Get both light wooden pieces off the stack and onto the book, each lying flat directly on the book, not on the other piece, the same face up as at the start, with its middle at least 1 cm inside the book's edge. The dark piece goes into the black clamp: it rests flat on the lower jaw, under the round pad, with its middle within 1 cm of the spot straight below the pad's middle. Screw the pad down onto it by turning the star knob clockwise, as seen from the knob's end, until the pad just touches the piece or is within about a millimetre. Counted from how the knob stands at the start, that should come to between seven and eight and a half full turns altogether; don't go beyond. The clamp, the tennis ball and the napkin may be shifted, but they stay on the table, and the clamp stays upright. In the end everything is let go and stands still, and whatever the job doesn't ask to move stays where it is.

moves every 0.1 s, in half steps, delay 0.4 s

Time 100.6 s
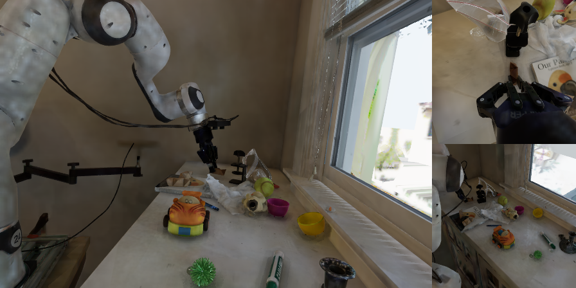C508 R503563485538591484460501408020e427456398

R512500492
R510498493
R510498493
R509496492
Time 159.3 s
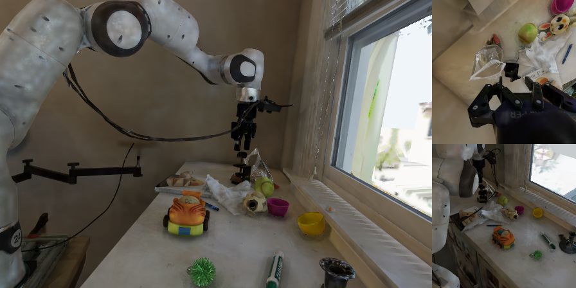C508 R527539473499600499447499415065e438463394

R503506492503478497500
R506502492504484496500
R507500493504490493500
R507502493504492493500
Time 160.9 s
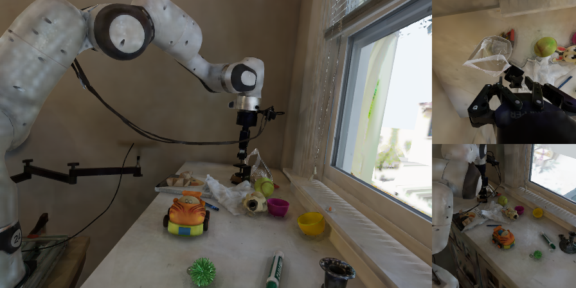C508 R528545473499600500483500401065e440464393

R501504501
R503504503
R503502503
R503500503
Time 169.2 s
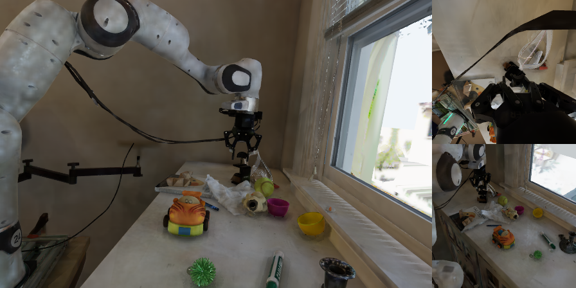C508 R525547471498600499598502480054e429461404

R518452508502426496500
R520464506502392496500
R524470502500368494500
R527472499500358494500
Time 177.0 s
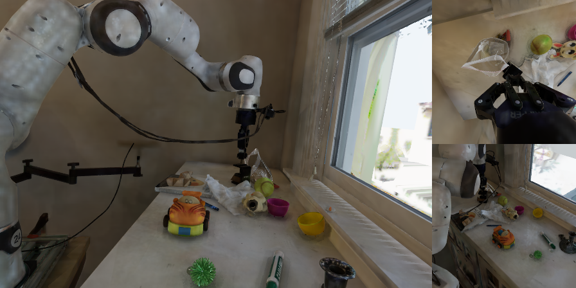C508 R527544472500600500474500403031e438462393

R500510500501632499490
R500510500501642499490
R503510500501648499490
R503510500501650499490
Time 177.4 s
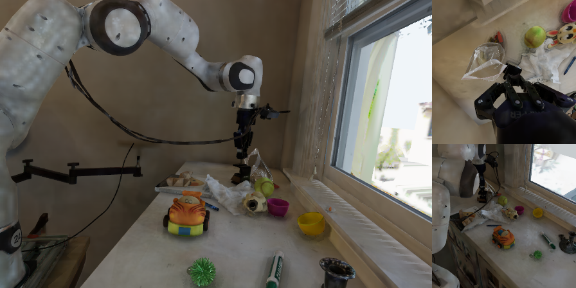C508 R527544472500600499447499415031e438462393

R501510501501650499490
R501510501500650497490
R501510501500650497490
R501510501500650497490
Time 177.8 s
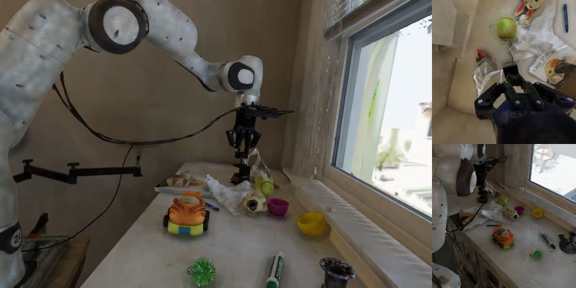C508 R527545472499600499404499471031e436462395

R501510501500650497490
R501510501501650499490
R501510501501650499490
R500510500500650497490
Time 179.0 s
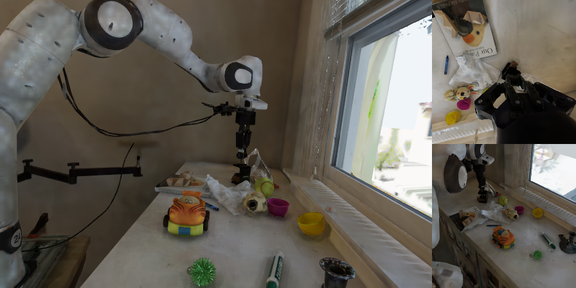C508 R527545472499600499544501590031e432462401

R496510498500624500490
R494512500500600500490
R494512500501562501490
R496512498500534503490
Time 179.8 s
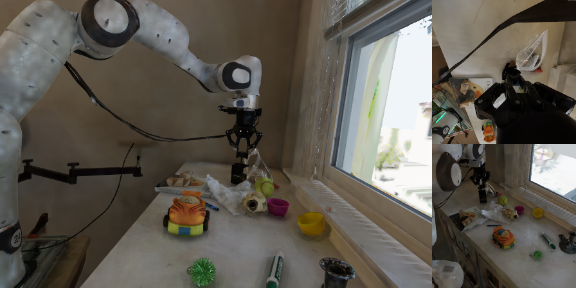C508 R527544473501600500599499485031e429461404

R496510501
R497510500
R497510500
R497510500
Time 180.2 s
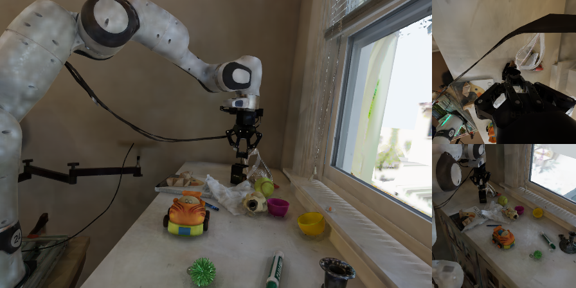C508 R527545472500600500598500480031e429461404

R497510500
R497510500
R497510500
R497510500
R497508500
R497508500
R497508500
R497506500500498500534
R497504500500498500534
R499488501500498500534
R504464502501498499525
R507438502502498496515
R508420503502498496506
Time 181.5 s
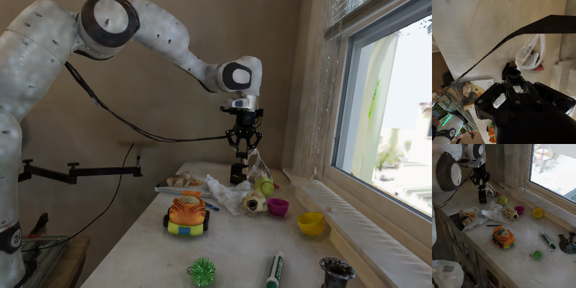C508 R527545472500600500598500480036e429462404

R510422502502484496500
R510430499502468496500
R511446497502426496500
R511458495502392496500
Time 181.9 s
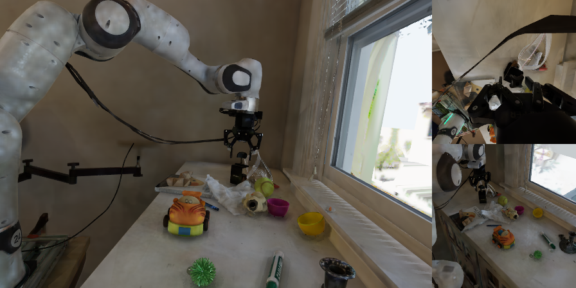C508 R526546472498600499598502480065e429462405

R512464492502370496500
R514466489503360494500
R516464488502356493500
R516462488502354493500
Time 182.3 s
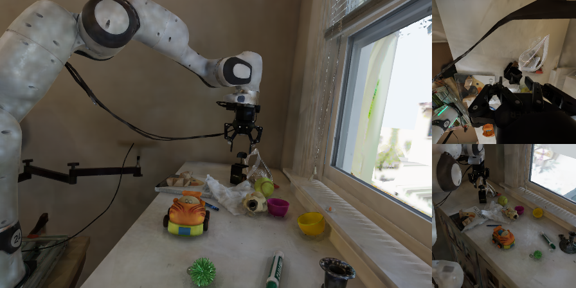C508 R525541473497600500600503499065e429462404

R517462489502352490500
R517462492502352490500
R519464491502350490500
R521464491504350490500
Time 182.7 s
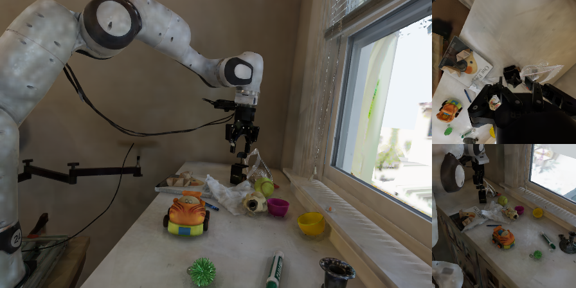C508 R525541473495600500578503562065e431462402

R521464491504352490500
R524464491503352489500
R524464491503352489500
R524466491503352489500
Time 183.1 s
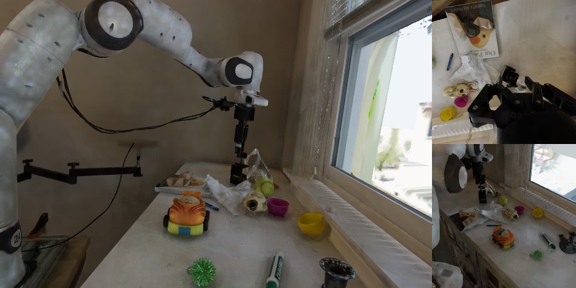C508 R524541473495600500516501599065e432462401

R526466492503352489500
R527466491503352489500
R527468491503352489500
R527470491503352489500
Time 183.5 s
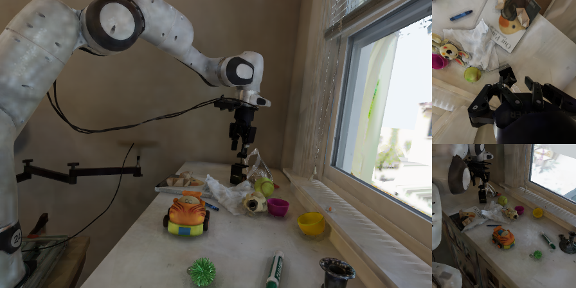C508 R524541473494600500446497584065e434462399

R526472489503352489500
R527474488503352489500
R527474488502352490500
R524476488502352490500
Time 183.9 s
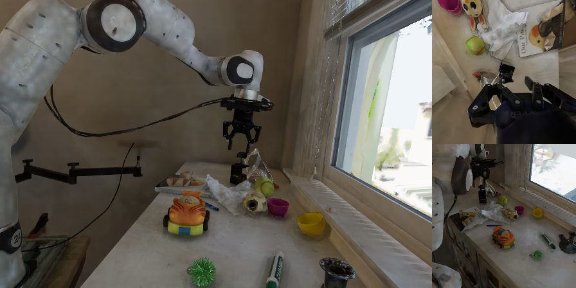C508 R524540474495600500404495526065e435462397

R524476488502352490500
R524474488502352490500
R524482488502378490500
R524490488500404492500
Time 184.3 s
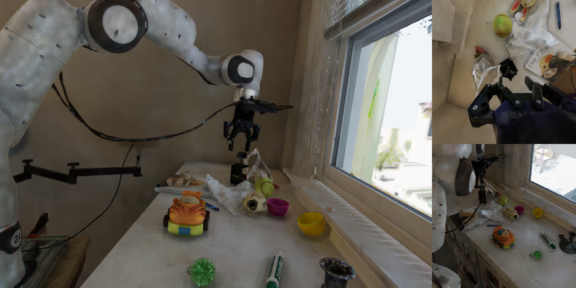C508 R524539474496600500411496454065e436462395

R524500488499436490500
R524504488499458490500
R523504489499472490500
R526500492500480489500
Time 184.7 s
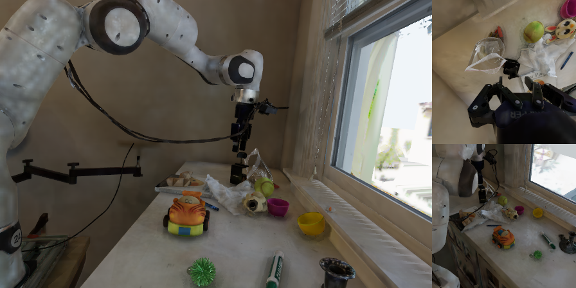C508 R524540474496600501459499409065e437462394

R528498492502486487500
R528496492502490487500
R528496492502492487500
R528492492502494487500
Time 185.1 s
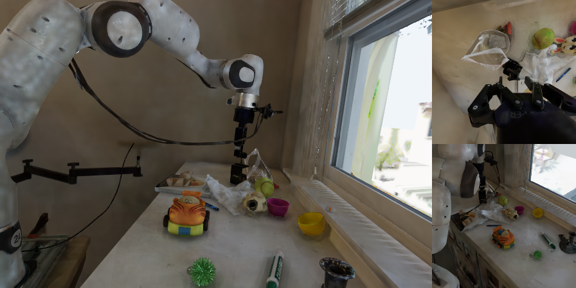C508 R523544473495600499479498402065e439463393

R528486492502494487500
R530482494502494487500
R530478494502494487500
R530478494502496487500
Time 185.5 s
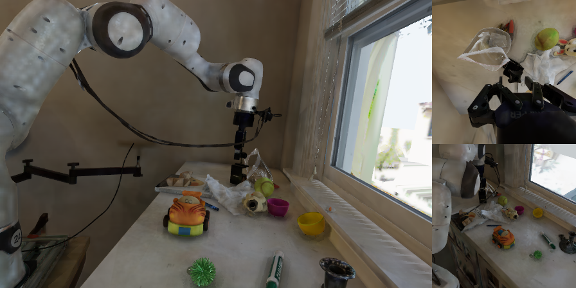C508 R523547473495600500481499402065e439463393

R530478494502496487500
R523480492500496489500
R514482492499496493500
R506486494
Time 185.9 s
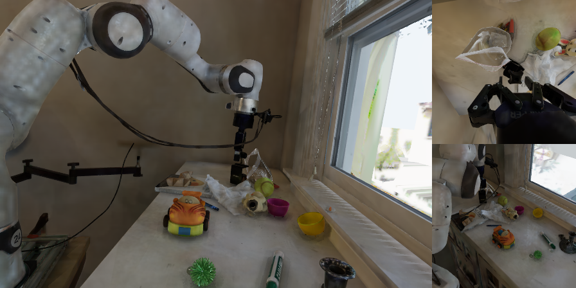C508 R524547473495600500482499402065e439463393

R500490497
R496496498
R496500498
R496504498
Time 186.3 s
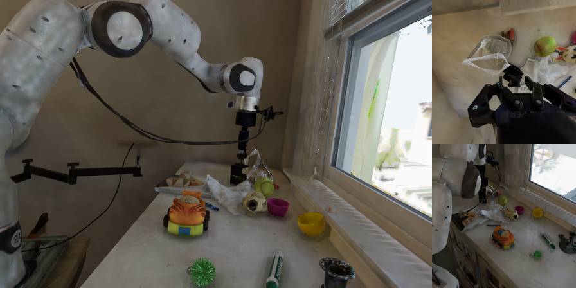C508 R527545473500600500484500401065e439463393

R497504497
R497504497
hold
hold
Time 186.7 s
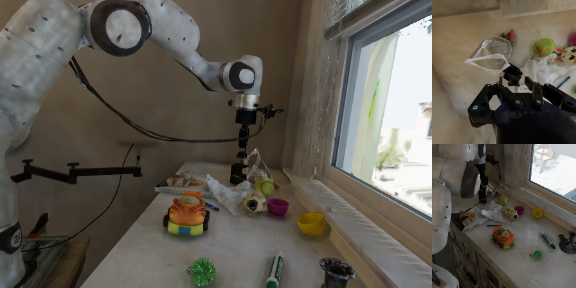C508 R527544473501600500484500401065e439463392

hold
hold
R501498499500508500490
R501498499500514500490
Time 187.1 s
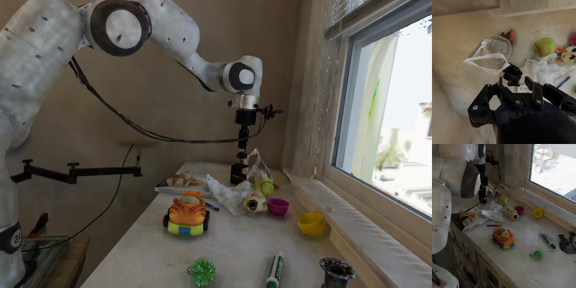C508 R527545473500600500484500401065e439463392

R501498499500514500471
R500498500500512500478
R500498500500508500482
R499498501500506500492
R499498501500506500500
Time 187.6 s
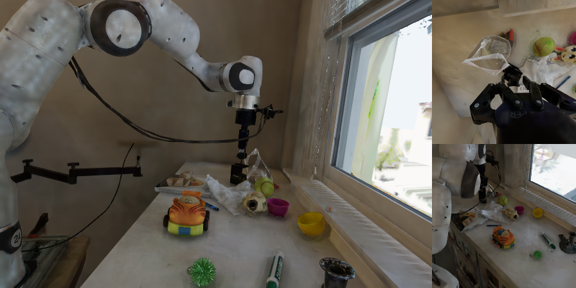C508 R527545472500600500483500402053e439463392

R499498501500506500500
hold
hold
hold
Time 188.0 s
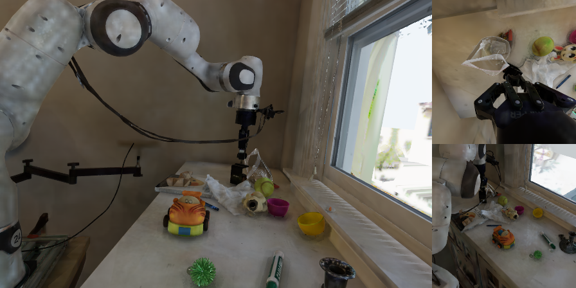C508 R527545472500600500481500402032e439463392

hold
hold
hold
hold
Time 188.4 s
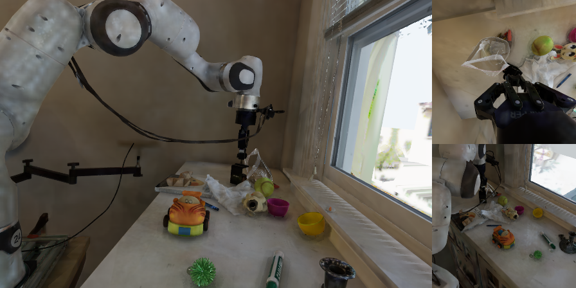C508 R527545472500600500479500402032e438462393

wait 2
R499502501501512501468
R499504501501524501468
R500506500501538501469
R499508501500546500490
R500508503500580500490
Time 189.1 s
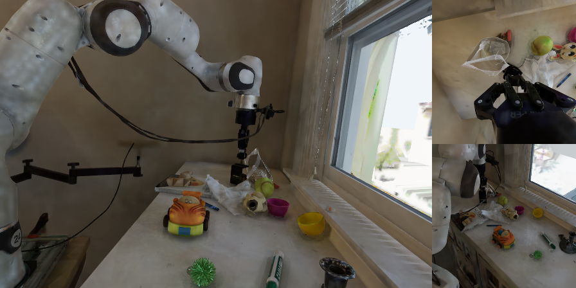C508 R527545472501600499478500402032e438462393

R500508503500610500490
R500508503501634499490
R501508504501644499490
R501508504501648499490
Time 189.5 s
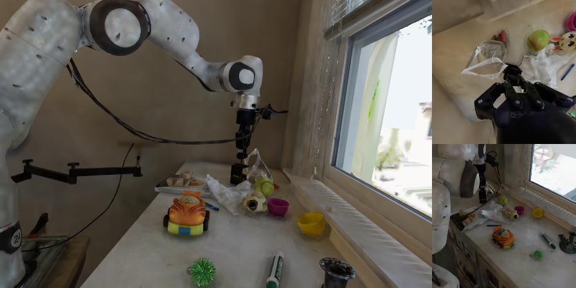C508 R527545472500600499459499409031e438462393

R501508504501648499490
R501508504500650497490
R501508504500650497490
R501508504500650497490
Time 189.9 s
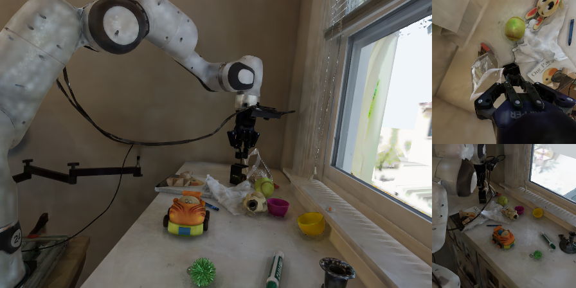C508 R527545472499600499412499453031e437462395

R501508504500650497490
R501510504500650497490
R501510504500650497490
R501510504500650497490
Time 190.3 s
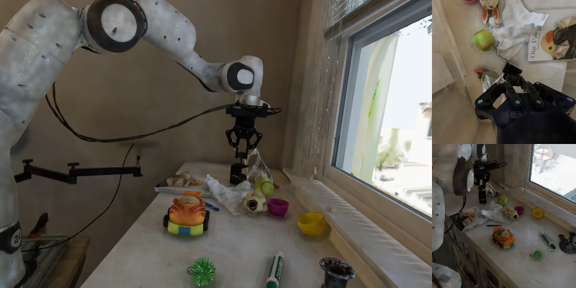C508 R527545472499600499404499528031e435462397

R500510503500648497490
R500510503500648497490
R498510504500648497490
R498510504499650499490
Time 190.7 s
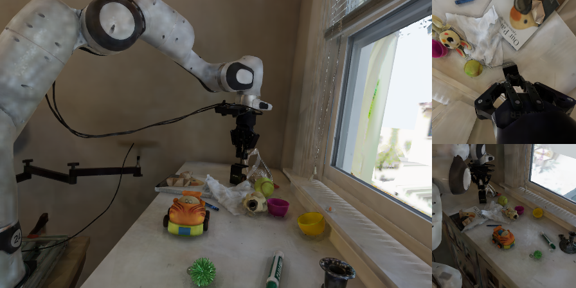C508 R527545472498600499451500587031e434462399

R498510504499650499490
R497510506499650499490
R497510506499648499490
R494510506499648499490
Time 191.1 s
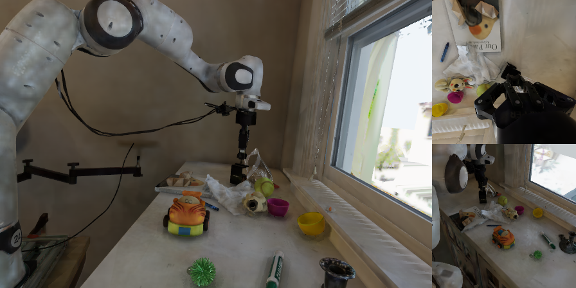C508 R527545472499600500526500597031e432461400

R494510506500648500490
R494510506500624500490
R496508507499600501490
R496508507499562501490
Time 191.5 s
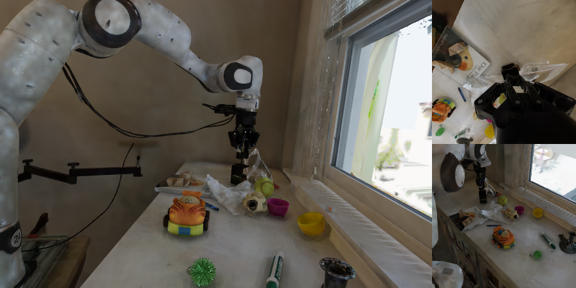C508 R527545472499600500586500550031e430461402

R496508507499532501490
R496508510499514501490
R496508510
R494508511
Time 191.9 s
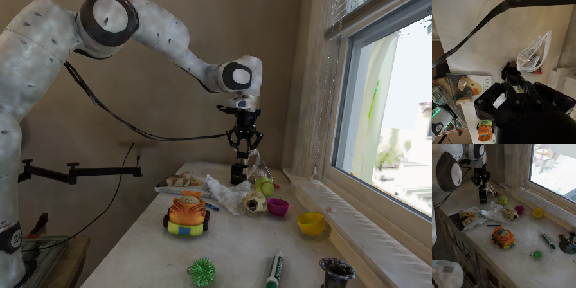C508 R527545472500600501600500490031e429461403

R494508511
R494508511
R496508510
R498508507
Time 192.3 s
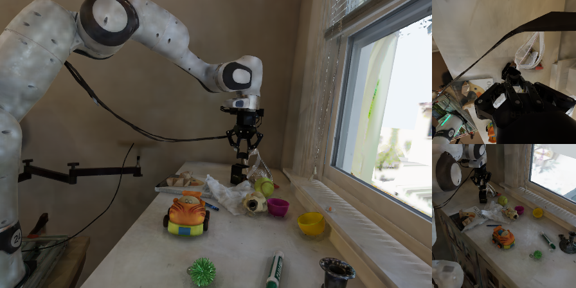C508 R527545471500600501598500480031e429461404

R500508506
R501508504
R503508503
R503508503
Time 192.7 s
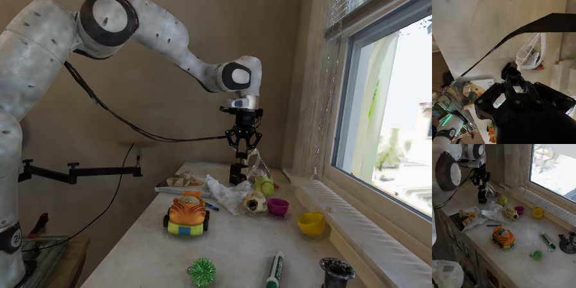C508 R526545472500600500598500480031e429461404

R503508503
R503508503
R501508501
R501508501
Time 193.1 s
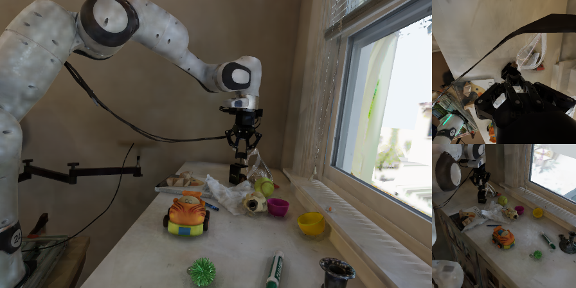C508 R526545472500600500598500480031e429461404

R500508500
R500508500
R500508500
R500506500500500500534
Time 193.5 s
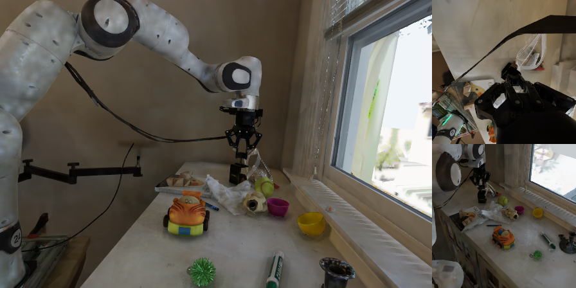C508 R527545472500600500598500480031e429462404

R500504500500500500534
R500488500500500500534
R503466500501500499525
R506440497503500497515
R504424496503500497506
R502430493501484499500
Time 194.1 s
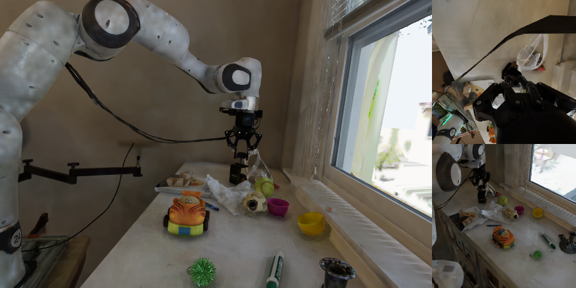C508 R526546473499600499598501480045e429462405

R500440489501468499500
R499454484500428500500
R499464482500394500500
R500468480499370499500
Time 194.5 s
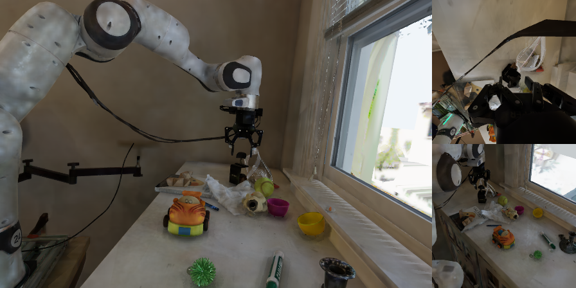C508 R527543474500600500598500481065e430463405

R502470479500360497500
R502470479500354497500
R502468479499352496500
R503468477500352494500
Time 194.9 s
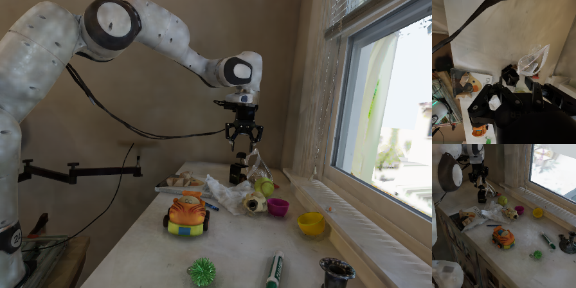C508 R526540475499600501599501514065e430463405

R502468479500352494500
R503468477500350494500
R505468479499350493500
R505470479500350492500
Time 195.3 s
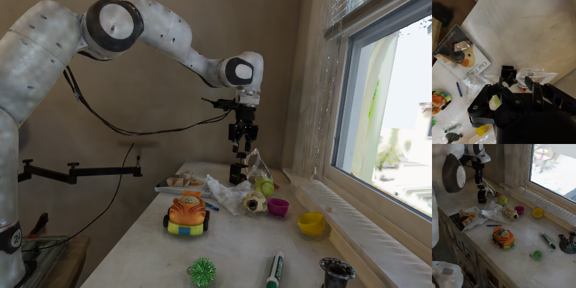C508 R526541475497600501566501575065e432463403

R506470480500350492500
R508470479500350492500
R509470480500350492500
R509472480500350492500
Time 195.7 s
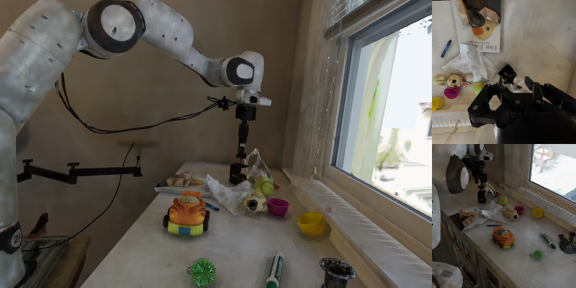C508 R526540475496600500499499600065e433463401

R509472480500350492500
R509474480500350492500
R509476480500350492500
R509478480500350492500
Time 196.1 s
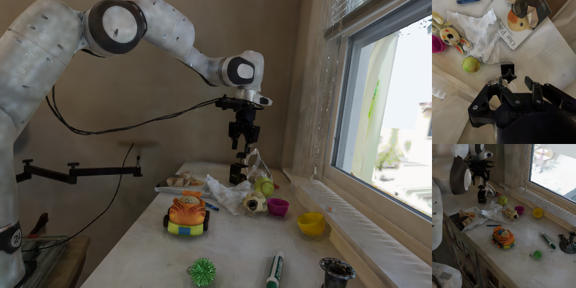C508 R526540475496600500432497573065e435463399

R509480480499350493500
R508482479497350491500
R508482479497350491500
R509480480497350491500
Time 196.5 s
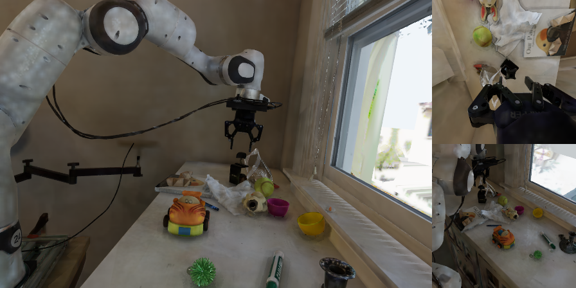C508 R526539475497600501400497508065e436463397

R508480479499350493500
R506488480499376493500
R508498482497402494500
R508508482496434493500
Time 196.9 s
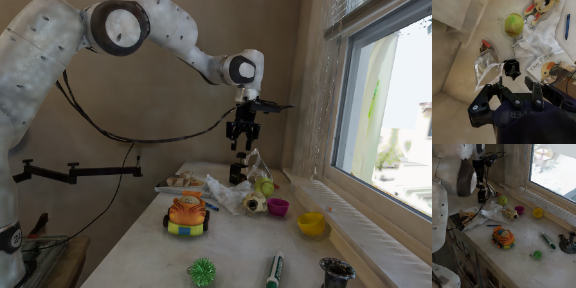C508 R526539475497600501421499439065e437463395

R508512482496456493500
R506512483496470493500
R509506483497478491500
R510504485499484490500
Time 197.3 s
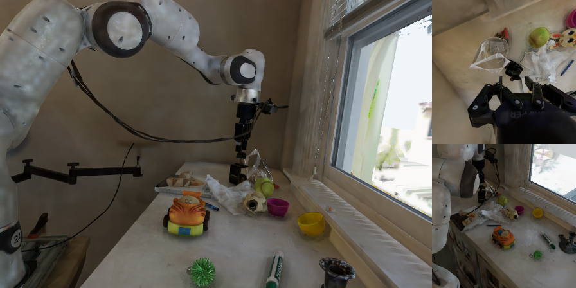C508 R526540475497600502467501406065e439463394

R510502485499488490500
R510504485499490490500
R510500485499492490500
R510494485499492490500
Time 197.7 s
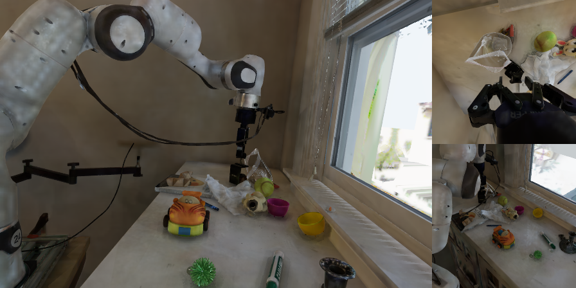C508 R525544475496600501479500402065e440464394

R510488485497492489500
R510484485497492489500
R512484486497492489500
R510484485499492490500
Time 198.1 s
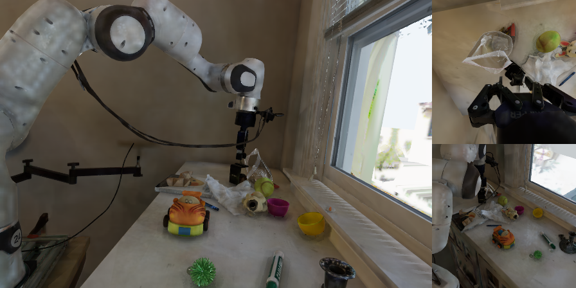C508 R525546474496600501480500402065e440464394

R506484486499494493500
R500486486497496494500
R497488489
R497494494
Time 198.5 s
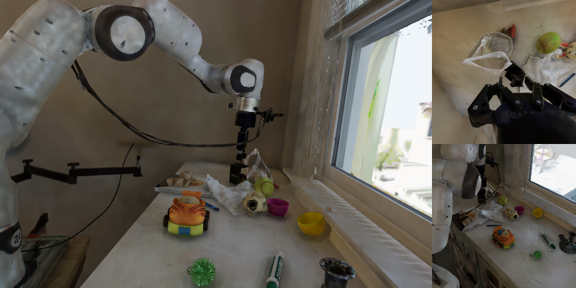C508 R526547474497600501481500402065e440464394

hold
hold
R501504501
R503502500
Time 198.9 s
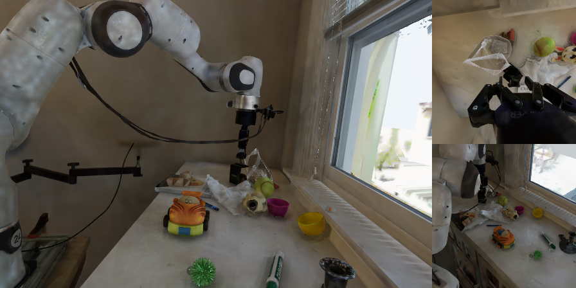C508 R527545473500600500484500401065e439463393

R504502502
R503500503
R503500503
R503500503
